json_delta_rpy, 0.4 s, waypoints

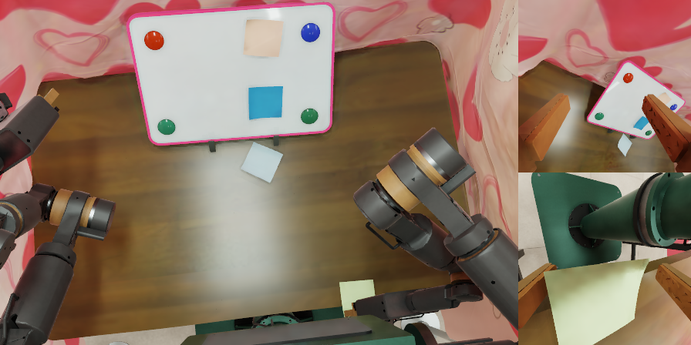R 64 -190 13, -14 49 -86, 4 87 49, 72. L 480 346 372, 73 -19 -65, 21 -84 49, 53. Camera 199 24 1132, 17 -2 -98, -11 -99 0

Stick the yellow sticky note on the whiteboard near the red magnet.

{"right": {"position": {"x": -0.3, "y": 10.5, "z": -13.6}, "rotation": {"roll": -1.5, "pitch": 0.2, "yaw": 0.0}}, "left": {"position": {"x": 0.0, "y": -0.1, "z": 0.0}, "grip": 0.72}}
